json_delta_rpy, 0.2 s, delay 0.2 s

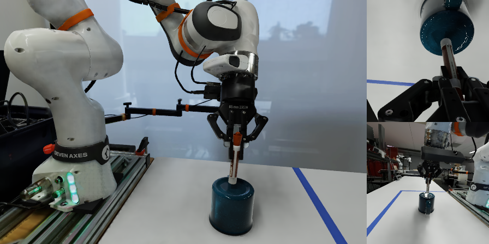R 365 -4 176, 2 -43 -90, 100 8 -2, 17. Camera 331 -485 385, -16 95 -28, 99 17 1

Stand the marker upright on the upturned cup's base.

{"arm": {"position": {"x": -0.1, "y": 0.0, "z": -0.4}, "rotation": {"roll": -0.1, "pitch": -0.1, "yaw": 0.0}, "grip": 0.00}}
